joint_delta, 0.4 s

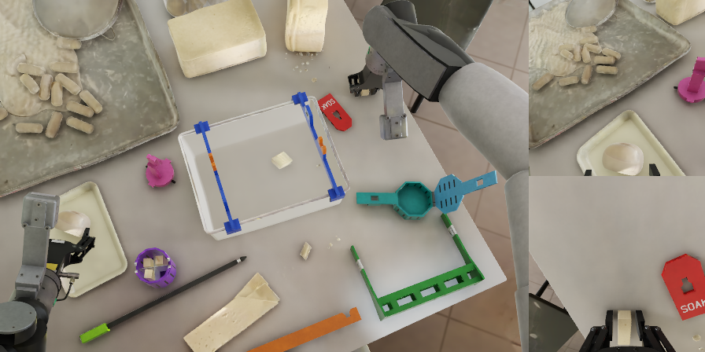R joints 83 27 -128 -31 -31 -55 23, 583 -358 14, 15 -5 -99, 28 96 0, 26. L joints -3 12 -8 -108 38 50 -57, 500 273 80, 68 -15 -72, -43 -88 -22, 70. Camera 181 27 968, 30 -12 -94, -38 -93 0

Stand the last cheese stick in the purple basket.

R500500500498500499501491 L500500500500500500500501
